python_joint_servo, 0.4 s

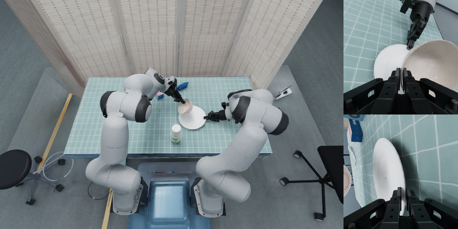R joints -34 32 12 -126 58 121 -107, 486 -265 31, 11 82 -57, -8 -56 -82, 7. L joints -15 35 0 -100 -60 114 56, 565 -85 129, -26 -75 -61, -92 1 39, 5. Camera -170 -20 1188, 51 1 -86, 3 -100 0
right.servo_j([-0.592, 0.559, 0.210, -2.203, 1.007, 2.115, -1.876])
right.gripper.move(0.007)
left.servo_j([-0.270, 0.617, -0.005, -1.750, -1.043, 1.982, 0.983])
left.gripper.move(0.005)

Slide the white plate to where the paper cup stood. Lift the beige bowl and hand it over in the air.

right.servo_j([-0.590, 0.556, 0.210, -2.210, 1.008, 2.123, -1.879])
right.gripper.move(0.026)
left.servo_j([-0.138, 0.658, -0.099, -1.805, -1.270, 1.859, 1.253])
left.gripper.move(0.000)
